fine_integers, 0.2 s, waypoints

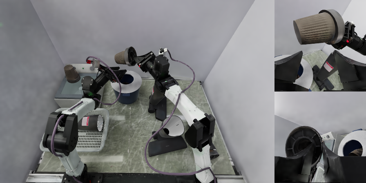R 560 62 389, 86 52 2, 27 -42 -87, 23. L 507 150 353, 71 -61 35, -70 -57 43, 87. Camera -60 33 867, 63 2 -78, 6 -100 2
55956,6199,38897,-16286,4235,-12043,2342,50675,15018,35286,13914,-1552,16776,8700

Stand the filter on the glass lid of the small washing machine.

56846,6418,41395,-13268,5962,-8702,0,49935,16638,38687,13558,1986,14398,8700
